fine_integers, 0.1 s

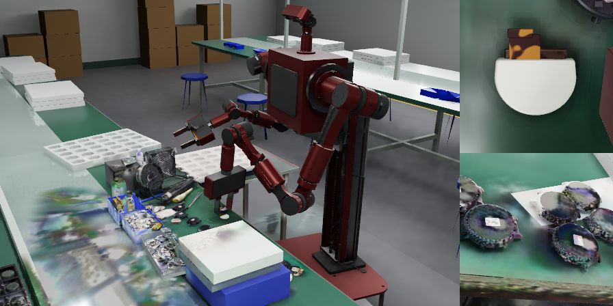R 399 -439 109, 93 -4 -37, 9 -95 31, 92. L 397 166 38, 4 -12 -99, -92 -38 0, 51. Camera 939 1743 860, -32 -88 -34, -94 34 0
39874,-43910,10876,24052,3684,16283,9158,39725,16557,3769,25499,-17014,1543,5124

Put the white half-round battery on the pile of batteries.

39873,-43906,10876,24054,3683,16284,9158,39566,16635,3405,25455,-17091,1528,4991
